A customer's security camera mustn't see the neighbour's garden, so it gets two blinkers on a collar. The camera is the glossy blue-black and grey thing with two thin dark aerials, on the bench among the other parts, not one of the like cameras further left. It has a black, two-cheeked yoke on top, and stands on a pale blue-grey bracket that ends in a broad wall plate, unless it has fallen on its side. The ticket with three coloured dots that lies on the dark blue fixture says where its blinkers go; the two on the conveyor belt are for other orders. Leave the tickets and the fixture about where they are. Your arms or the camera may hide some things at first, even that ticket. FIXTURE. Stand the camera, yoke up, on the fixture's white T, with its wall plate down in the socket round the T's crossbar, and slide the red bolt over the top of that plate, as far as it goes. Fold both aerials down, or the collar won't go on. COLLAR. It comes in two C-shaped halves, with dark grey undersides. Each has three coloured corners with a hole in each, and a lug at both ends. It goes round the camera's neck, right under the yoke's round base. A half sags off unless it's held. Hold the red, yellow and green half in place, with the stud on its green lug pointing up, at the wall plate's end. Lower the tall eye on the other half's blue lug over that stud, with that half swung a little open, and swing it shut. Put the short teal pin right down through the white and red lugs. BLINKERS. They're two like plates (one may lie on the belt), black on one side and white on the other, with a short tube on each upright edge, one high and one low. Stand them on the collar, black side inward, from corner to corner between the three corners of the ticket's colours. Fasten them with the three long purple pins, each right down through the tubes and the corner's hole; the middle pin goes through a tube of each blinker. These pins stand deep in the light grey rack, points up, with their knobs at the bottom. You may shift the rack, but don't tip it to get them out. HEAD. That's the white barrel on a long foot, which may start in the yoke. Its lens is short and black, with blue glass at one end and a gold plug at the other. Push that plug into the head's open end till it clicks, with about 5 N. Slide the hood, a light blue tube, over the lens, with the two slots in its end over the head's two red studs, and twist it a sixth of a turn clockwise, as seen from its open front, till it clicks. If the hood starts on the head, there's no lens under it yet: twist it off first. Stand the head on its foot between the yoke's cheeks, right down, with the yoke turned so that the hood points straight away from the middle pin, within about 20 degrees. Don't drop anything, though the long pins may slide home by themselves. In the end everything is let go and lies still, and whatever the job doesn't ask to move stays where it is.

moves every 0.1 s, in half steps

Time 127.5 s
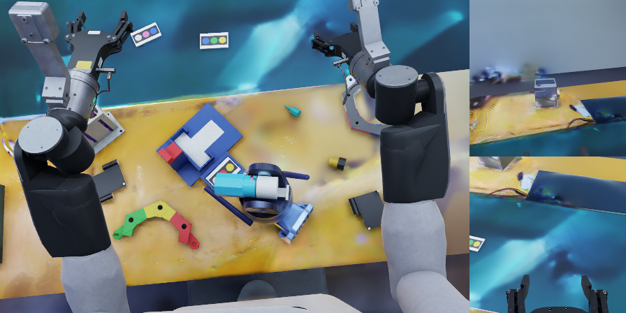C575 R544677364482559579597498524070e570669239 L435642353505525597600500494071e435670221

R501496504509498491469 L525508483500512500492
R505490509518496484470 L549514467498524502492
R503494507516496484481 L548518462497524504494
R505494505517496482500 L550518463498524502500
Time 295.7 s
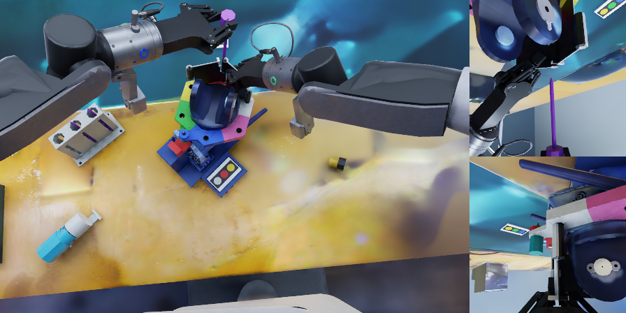C575 R489676342441568544431487428003e593596281 L492639346572546553441500581023e393586254

L501508510
L499508504
hold
hold
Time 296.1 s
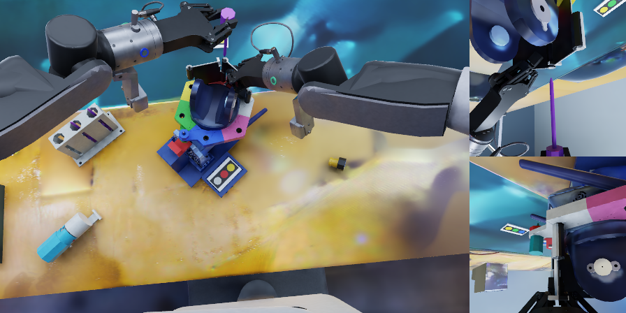C575 R489676342441568544431487428003e593596281 L492640347572545553441500581023e393587255

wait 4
L498508500502500498490
L496514499
L494520499
L496518499
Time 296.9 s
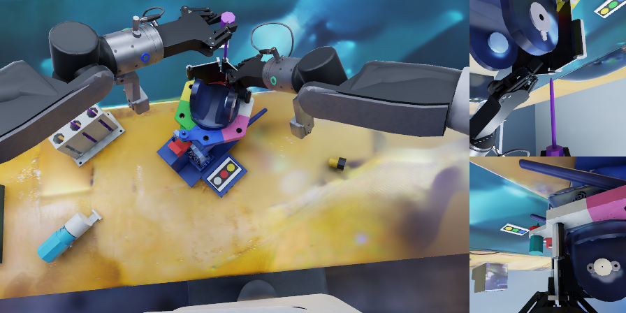C575 R489676342441568544431487428003e593596281 L491642347573544553441500581023e393588255

L496520499
L496522497
L496518499
L498514500
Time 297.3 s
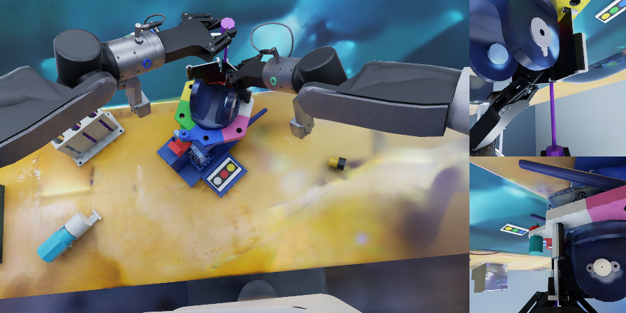C575 R489676342441568544432487428003e593596281 L491646347573543553441500581023e393590255

L498514500
L498516500
L496518497
L496516497
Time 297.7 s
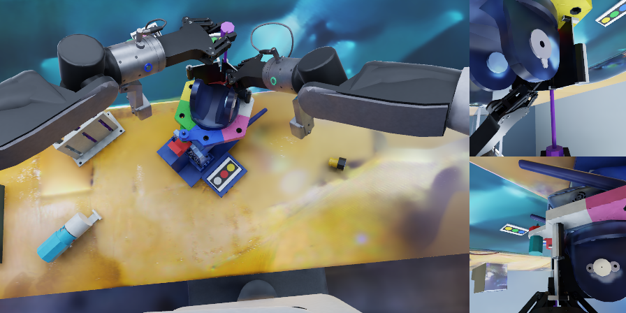C575 R489676342441568544432487428003e593596281 L491648347573543553442499581023e393591255

L498510500
L498506500
hold
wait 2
R500500502500500500514
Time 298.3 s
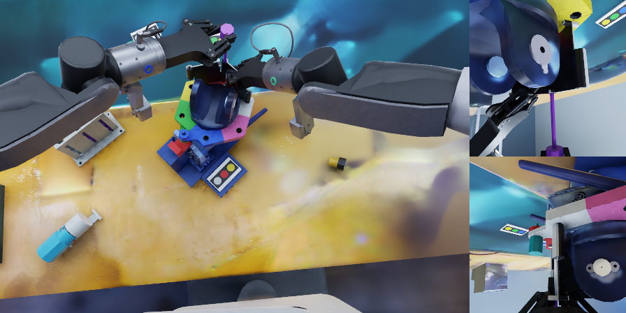C575 R489676342441568544432487428004e593596281 L491649347573544553441500581023e393591255

R500500502500500500514
R500500500500500500511
hold
hold
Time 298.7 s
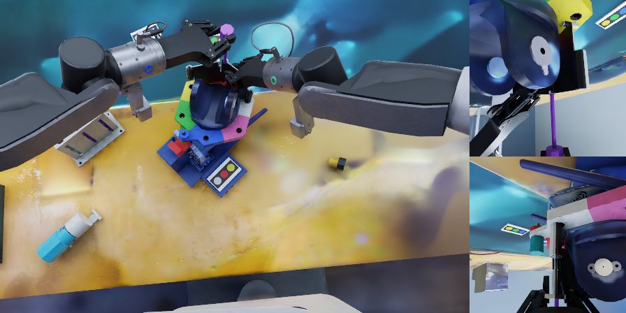C575 R489676342441568544431487428015e594596281 L490650347573544553441500581023e393591255

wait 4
L498506500500500498490
L494512499
R516482490 L494518497
R529466478 L496518499
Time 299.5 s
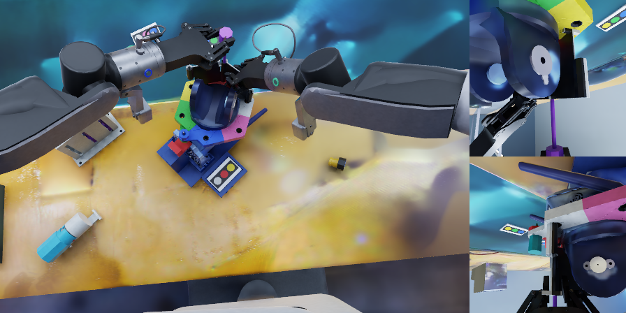C575 R490675340441568543432487428015e595596281 L490651346573543553441500581023e393592255

R540454477 L496526499
R540454477 L496532497
R537456479 L496536497
R533462482 L496532499
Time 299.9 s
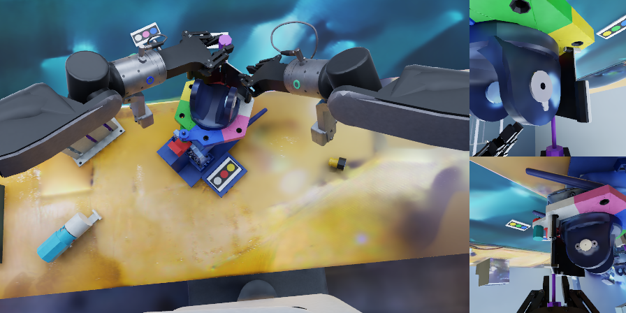C575 R498666335441568543432487428015e604592273 L489658346573543553441500581023e393595256

R524470487 L496526499
R513484494 L498520498
R504494499 L500518498
L498520500
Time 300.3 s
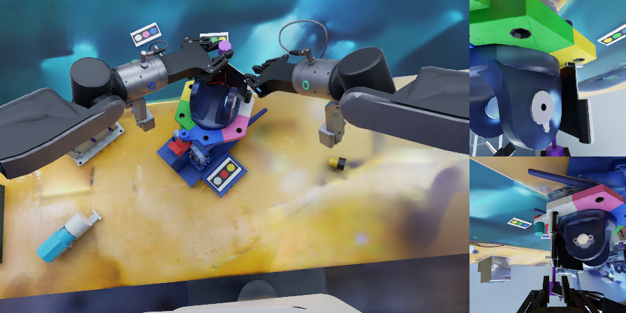C575 R500663333441568544432487428015e607591271 L488662346573543553441500581023e394596256

L498522500
L498516500
L500514498
L500514500
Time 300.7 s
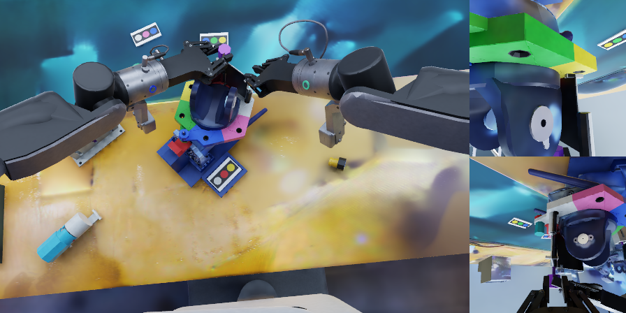C575 R500663333441568544432487428015e607591271 L488664346573543553441500581023e394598257

L498516498
L498518498
L498516498
L500510498
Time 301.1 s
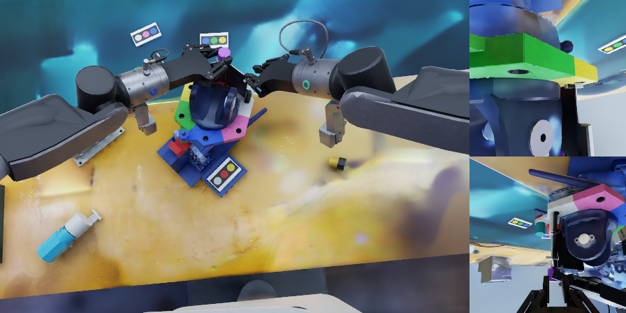C575 R500663333441568544432487428015e607591271 L488667345573543553441500581023e394599257

L500504498
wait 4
L500502500500500500514
L500502500500500500512
L500502500500500500510
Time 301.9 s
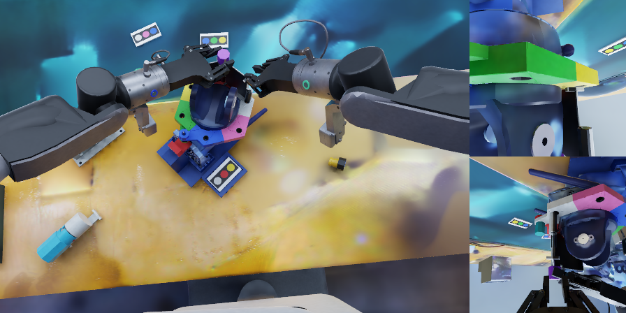C575 R500663333441568544432487428015e607591271 L488668345573543553441500581032e394599257

hold
hold
hold
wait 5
R504494503498502516527 L478488485
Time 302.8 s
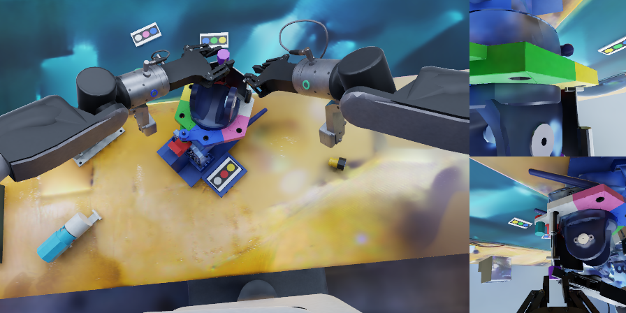C575 R500663333441568544432487428015e607591271 L488668345573543553441500581033e394599257

R507488505495504534527 L456476469
R512498504495504521517 L465480479
R513502506495504518500 L462480482498488502500
R507494505496502526500 L449474476493476503500
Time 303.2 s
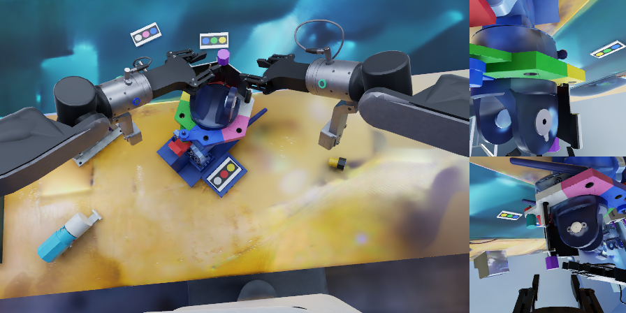C575 R501660334429556543435471430042e612595266 L479664340569545557436501577033e388596249

R511498506497504524500 L451474479494478501500
R511500506496504526500 L453474477496478501500
R512496504496504530500 L441474475493470503500
R513502506495504521500 L456478480494478501500
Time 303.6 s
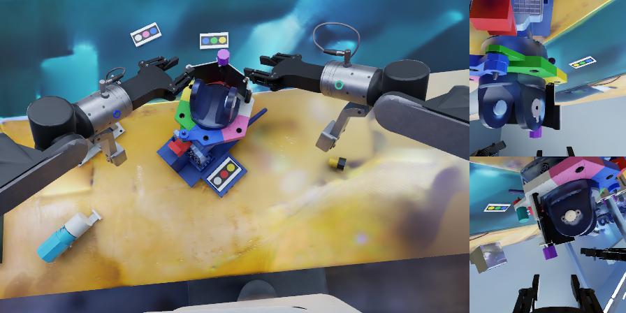C575 R502658334420542543441457432042e615599262 L468659336557549566423503564033e382594237

R511500506495504523500 L458482480494478501500
R509492505495504532500 L443484478492470503500
R512500504497504520500 L458486482496480501500
R512502504497504522500 L458488482496480501500
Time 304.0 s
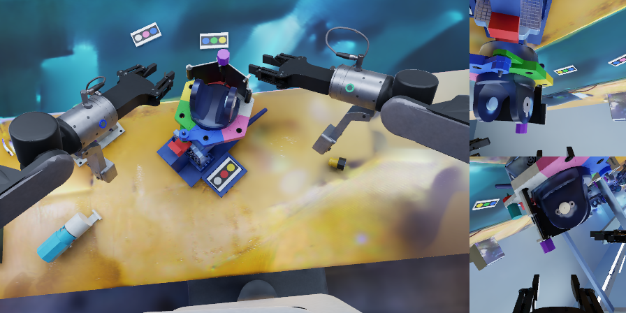C575 R503656335414528544449445434042e616602260 L458657332544553572413504550033e378594228

R509492505495502532500 L441492475492470503500
R511504506495502520500 L460492482494478501500
R509502505497504522500 L462496482496480501500
R507492505495504532500 L443502476493470503500
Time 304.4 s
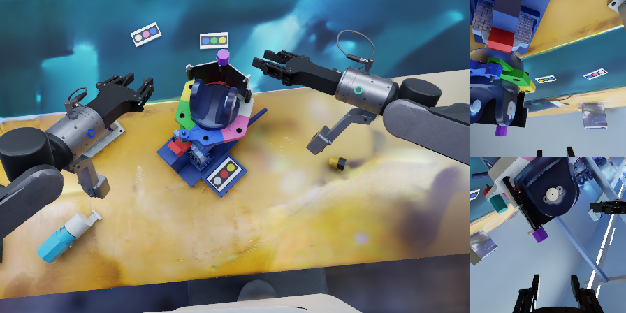C575 R505653336411511545460434436042e616605260 L447658328528558577405504532033e377595221

R508506501495502520500 L458500480494478501500
R508502503497502520500 L462504480494480501500
R507492505495502532500 L445510478493472503500
R506502503495502521500 L460508482493480503500
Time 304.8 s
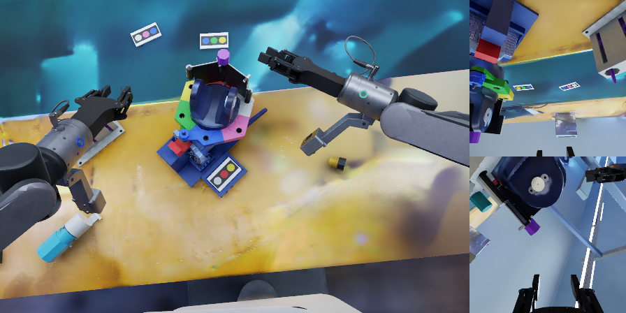C575 R507652337411496546472426439042e615610261 L437659324514562577401504514033e376597215

R504504501497502520500 L460514482494480501500
R506492503498502530500 L447522478493472503500
R504502503495502521500e492534501 L459522478493478503500
R504504501495502520500e492534501 L463526476492478501500
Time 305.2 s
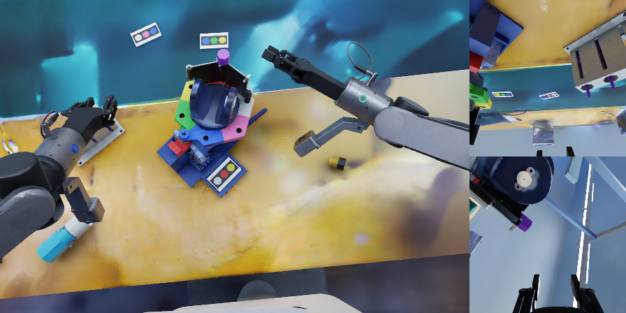C575 R508650337413484547482422441042e613614262 L429662321501565576400502500033e376597213

R508496503496502528500 L449532475492472501500
R506502503497502524500 L457530478492478503500
R504502501497502522500 L459536478492478503500
R506498501497502524500 L454538479494476501500
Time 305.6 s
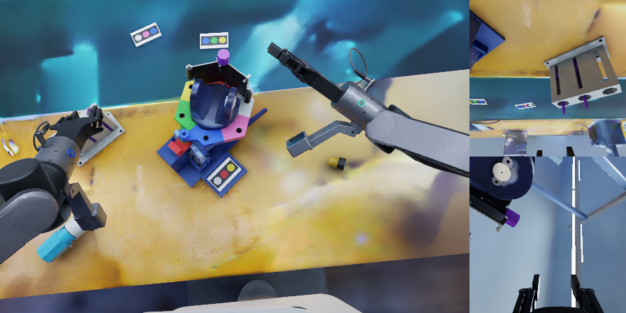C575 R509648338418469549497418442042e611620263 L419668317486568572402500481033e376598213

R504500503497502522500 L457540478492478501500e500512500
R500502502498502512500 L476524486494488501500
R500502500499502510500 L481520489496490501500
R504498501498502512500 L477520489496488501500
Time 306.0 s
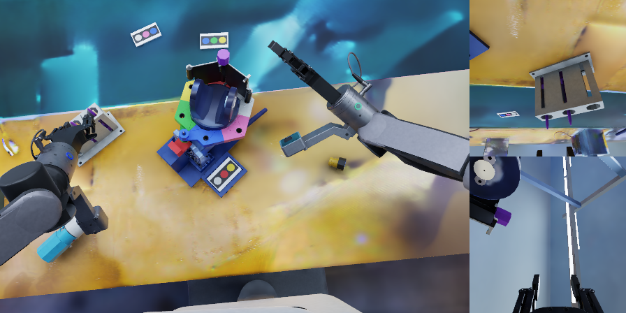C575 R510647339424459551507417444042e608624264 L412674314477571567405498469033e376599213

R502502500498500512500 L477522489496490501500
R502502500499500510500 L481520489496492501500
R500502500499502508500 L485516490498492500500
R500500500499500506500 L489512492498492500500
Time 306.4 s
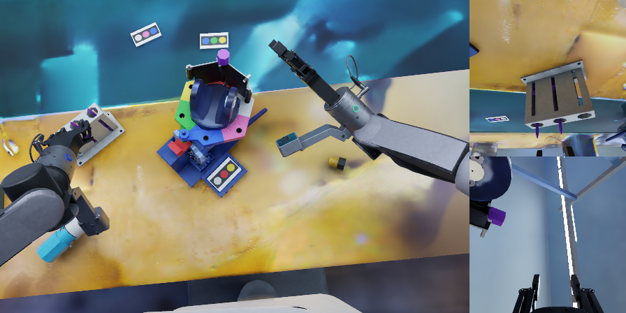C575 R511647339427455552512418445042e607626264 L409677313473572564407497464033e376600214

R500502500499500506500e497518490 L489512492496494501500
R502502500e500520488 L491512495498496502500
R502504500497502506500 L489512494498494500500
L491510493
